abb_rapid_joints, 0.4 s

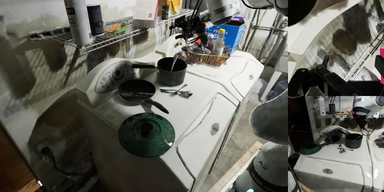R joints -55 15 30 -101 66 132 -41, 712 -214 278, 75 46 -46, 6 66 75, 75. Camera 14 523 541, 65 -49 -58, -60 -80 1
MoveAbsJ [-55.1,15.2,29.9,-101.4,66.4,132.3,-41.4], vmax, fine, tool0;
g_MoveTo 75.3;

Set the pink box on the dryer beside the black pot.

MoveAbsJ [-60.7,23.9,34.0,-93.9,83.2,118.8,-60.4], vmax, fine, tool0;
g_MoveTo 81.4;
